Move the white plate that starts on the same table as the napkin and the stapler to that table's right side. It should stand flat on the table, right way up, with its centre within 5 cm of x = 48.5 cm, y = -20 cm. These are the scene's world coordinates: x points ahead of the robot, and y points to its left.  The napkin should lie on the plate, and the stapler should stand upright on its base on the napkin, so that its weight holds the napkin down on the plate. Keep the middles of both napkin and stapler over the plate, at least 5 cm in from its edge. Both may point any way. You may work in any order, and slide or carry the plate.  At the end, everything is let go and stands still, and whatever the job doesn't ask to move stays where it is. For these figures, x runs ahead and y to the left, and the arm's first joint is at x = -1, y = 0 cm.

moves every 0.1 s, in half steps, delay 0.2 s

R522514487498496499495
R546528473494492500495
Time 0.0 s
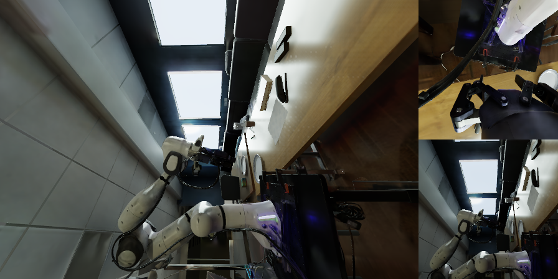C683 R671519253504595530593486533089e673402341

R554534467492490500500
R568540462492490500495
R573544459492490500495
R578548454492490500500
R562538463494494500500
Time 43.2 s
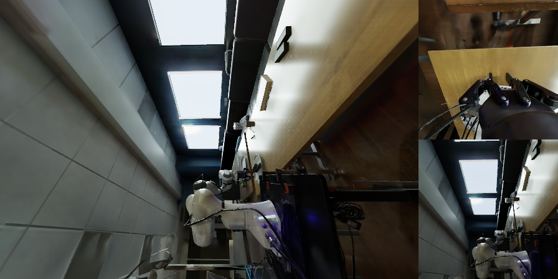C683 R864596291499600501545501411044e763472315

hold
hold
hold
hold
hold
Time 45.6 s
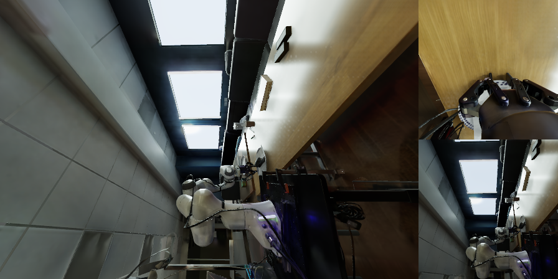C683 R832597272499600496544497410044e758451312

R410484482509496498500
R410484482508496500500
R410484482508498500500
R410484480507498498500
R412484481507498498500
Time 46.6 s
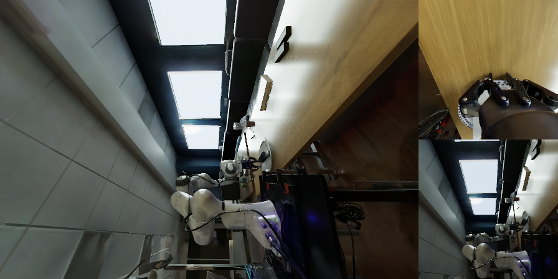C683 R807597260498600497544498410044e752441304

R412484479507498498500
R414482479507498498500
R414482479505498497500
R414482479
R414484479
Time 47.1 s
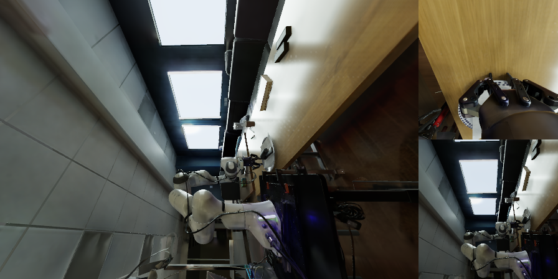C683 R794597254498600498544499410044e749438297

R414484479
R415484478
R417484478
R417484478
R417484478
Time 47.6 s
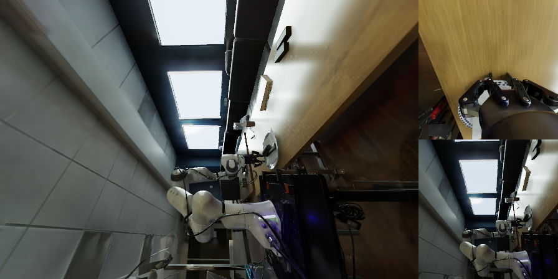C683 R781597248498600498544499410044e745435291

R417482478
R417482478
R417482476
R419484477
R419484477
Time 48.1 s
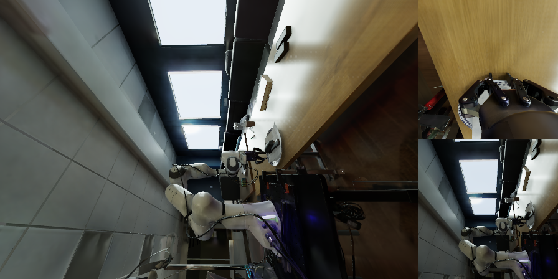C683 R768597242498600499544499410044e739433283

R419484477
R419484477
R419484477
R419484477
R420482475
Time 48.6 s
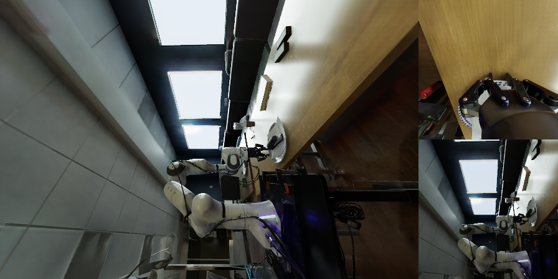C683 R756597236498600499544500410044e733432276

R420482475
R420482475
R422484475
R422484475
R422484475
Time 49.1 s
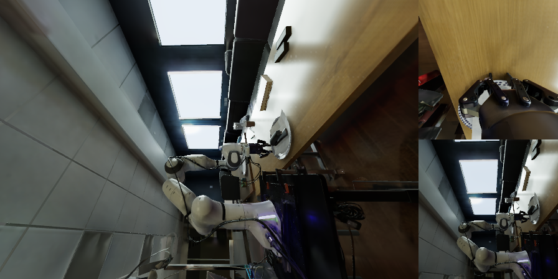C683 R743597230499600500543500410044e726431269

R422484475
R422484473
R422484473
R422484473
R422484473
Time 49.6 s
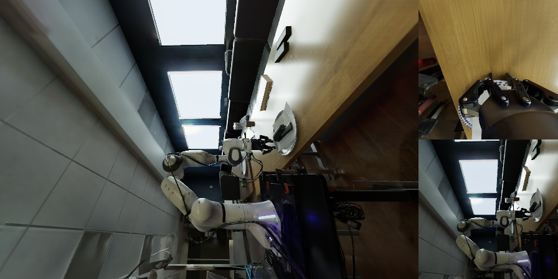C683 R730597224499600500543500410044e719431264

R424486474
R424486474
R424486474
R425488472
R425490470
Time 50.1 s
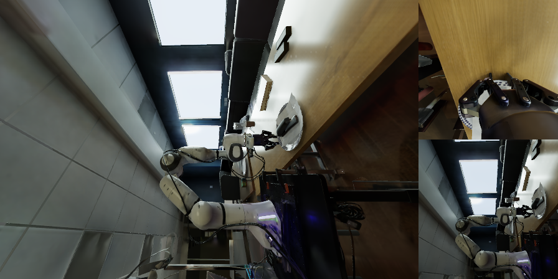C683 R717597218499600500543501410044e711431259

R426492468
R424494466
R425496464
R425498464
R423502463
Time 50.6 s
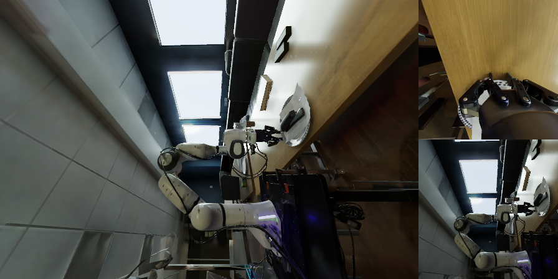C683 R705597212499600500543500410044e703431255

R423502463
R423502463
R422502465
R420502464
R420504464
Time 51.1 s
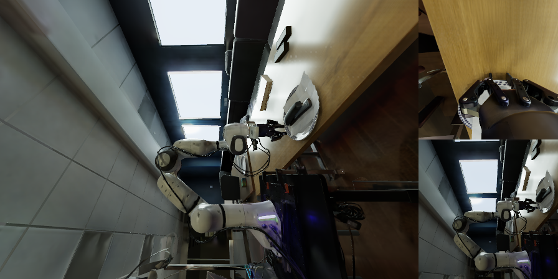C683 R694596207499600499543499410044e696431253

R421504463
R452502479
R483500493
R514476510502494499522
R534450519502494499522
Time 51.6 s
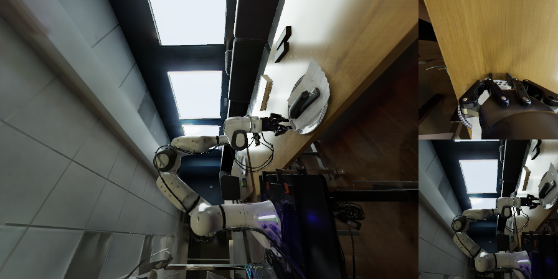C683 R683597201499600499542499409044e690431252

R543404524502494499540
R544362530502496499531
R533378531502500499521
R520410532502500499511
R508448533
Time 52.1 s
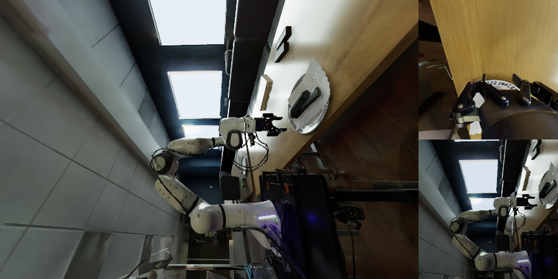C683 R689585201499600498545499411087e693426257

R496478530
R493490525
R497492520
R500490515
R504488509
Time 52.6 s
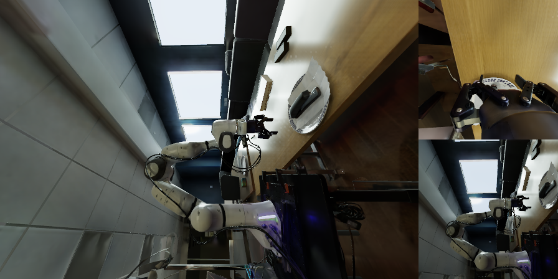C683 R689580204499600499545500411089e694419264

R503490503
R502494501
hold
hold
hold
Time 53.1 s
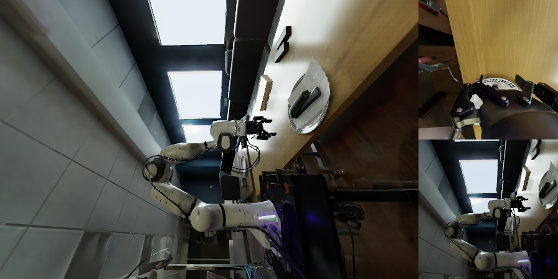C683 R690578205500600500545500411089e694418265

hold
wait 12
R501500496
hold
hold
hold
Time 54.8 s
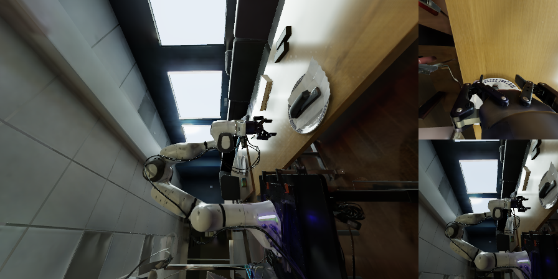C683 R689579205500600500545500411089e694418265

done
